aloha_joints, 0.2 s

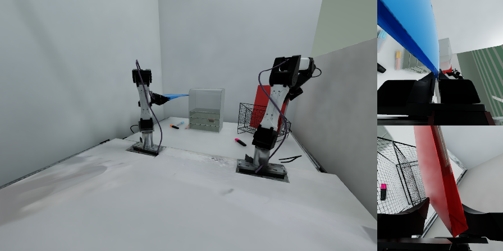R joints -33 110 113 -59 -40 -61, 448 -455 272, 68 34 -65, 60 -77 23, 58. L joints 40 81 26 63 57 -86, 343 347 255, 92 -38 7, -13 -14 98, 5. Camera -700 -224 399, 89 34 -29, 36 -93 0
[0.694, 1.408, 0.450, 1.100, 0.998, -1.498, 0.06, -0.573, 1.924, 1.977, -1.030, -0.691, -1.058, 0.65]

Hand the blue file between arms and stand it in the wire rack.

[0.705, 1.319, 0.532, 1.192, 1.023, -1.578, 0.00, -0.581, 1.918, 2.010, -1.009, -0.594, -1.059, 0.64]
